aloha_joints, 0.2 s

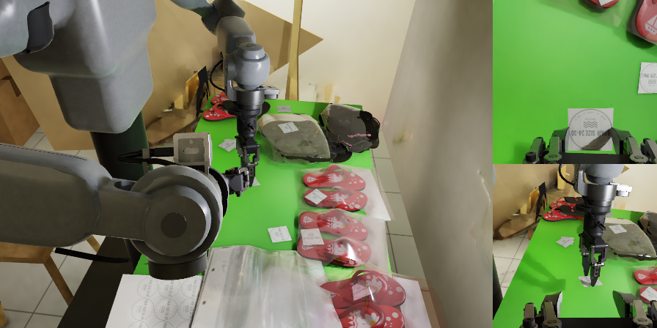R joints 14 -7 -63 106 51 15 -74, 302 -240 300, -4 83 -56, 99 12 9, 58. L joints 21 -54 42 -111 -141 1 -76, 317 -8 84, 6 -28 -96, 38 -88 28, 48. Camera 417 -737 748, -11 76 -64, 99 14 0
[0.371, -0.936, 0.732, -1.946, -2.460, 0.015, -1.319, 0.54, 0.250, -0.117, -1.092, 1.848, 0.883, 0.255, -1.292, 0.65]

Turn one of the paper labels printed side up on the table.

[0.306, -1.084, 0.795, -1.809, -2.436, -0.064, -1.482, 0.49, 0.250, -0.117, -1.092, 1.848, 0.883, 0.255, -1.292, 0.66]
